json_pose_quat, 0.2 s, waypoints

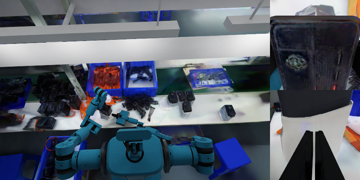R 487 212 88, 38 92 -12, 92 -39 1, 2. L 522 295 197, 1 3 -100, 92 -38 0, 70. Camera -167 -8 1470, 56 -1 -83, -4 -100 -2
{"right": {"position": [0.487, 0.212, 0.088], "rotation": [0.366, -0.621, -0.416, -0.555], "gripper": 0.002}, "left": {"position": [0.522, 0.295, 0.197], "rotation": [0.010, -0.831, -0.556, -0.014], "gripper": 0.070}}

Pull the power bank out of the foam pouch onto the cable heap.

{"right": {"position": [0.488, 0.210, 0.085], "rotation": [0.362, -0.624, -0.418, -0.553], "gripper": 0.000}, "left": {"position": [0.523, 0.297, 0.212], "rotation": [0.010, -0.832, -0.555, -0.018], "gripper": 0.040}}
